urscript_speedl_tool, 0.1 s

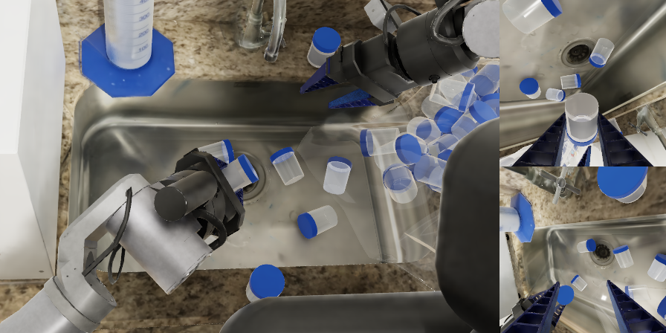R 232 719 489, -57 81 15, 82 57 5, 65. L 109 795 375, 36 74 56, -58 -29 76, 40. Camera 954, 15 88 44, 99 -17 0

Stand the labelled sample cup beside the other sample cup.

speedl(in_tool([-0.179, -0.076, 0.062, -0.19, -0.14, 1.57]), a=5) # right
rq_move(92) # right
speedl(in_tool([0.008, 0.002, 0.003, -0.01, 0.05, -0.01]), a=5) # left
rq_move(186) # left
